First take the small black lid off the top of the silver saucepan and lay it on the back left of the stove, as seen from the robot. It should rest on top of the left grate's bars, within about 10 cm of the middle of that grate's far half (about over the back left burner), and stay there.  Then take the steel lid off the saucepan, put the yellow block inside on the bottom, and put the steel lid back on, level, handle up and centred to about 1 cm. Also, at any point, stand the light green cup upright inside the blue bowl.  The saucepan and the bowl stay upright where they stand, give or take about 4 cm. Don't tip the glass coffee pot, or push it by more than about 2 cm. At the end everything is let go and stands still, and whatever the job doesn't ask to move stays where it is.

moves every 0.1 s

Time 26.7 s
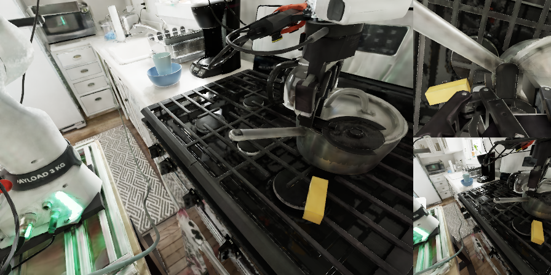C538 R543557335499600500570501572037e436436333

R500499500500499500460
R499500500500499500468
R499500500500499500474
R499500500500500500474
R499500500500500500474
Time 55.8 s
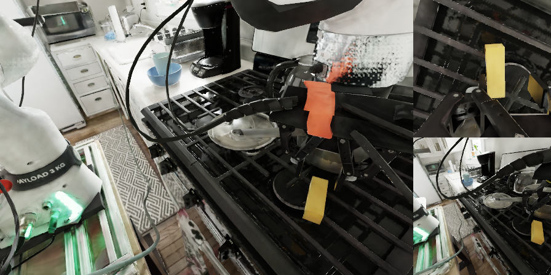C538 R536568306499600496416501555055e438438327

R509513501503494499500
R509513502503494499500
R508510502503495499500
R508507503503497500500
R507504503503498500500
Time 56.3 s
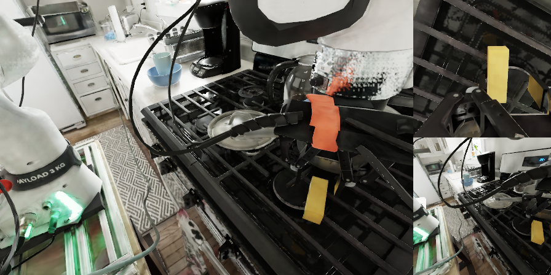C538 R536571306499600496414501551055e440439327

R508503503503499499500
R508502503503499499500
R508502503503499499500
R507502502
R506502501
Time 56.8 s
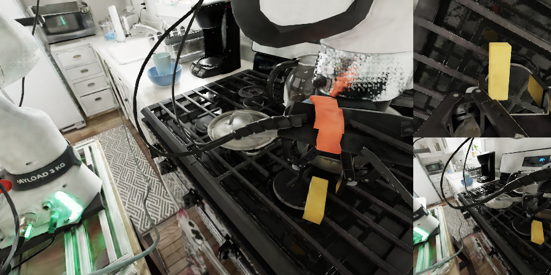C538 R537571306500600498413501550055e441439327

R504502500
R502501500
hold
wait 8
R499510501
R500522501
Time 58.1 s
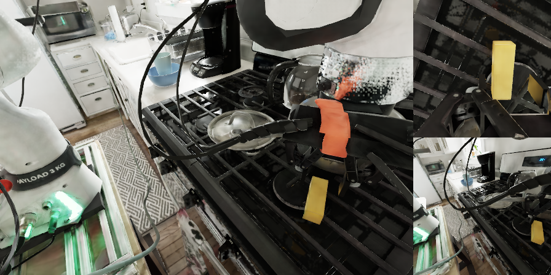C538 R539572306500600499413501550055e442440326

R500527501
R500530501
R500526500
R500519500
R500512500
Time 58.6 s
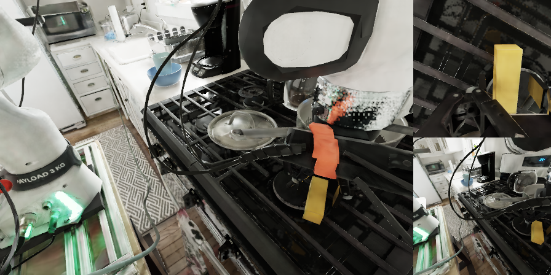C538 R538580307499600499414500550055e447443326

R501506500
R501503500500500499460
R501502500500500499460
R500502500500500500460
R500502500500500500460
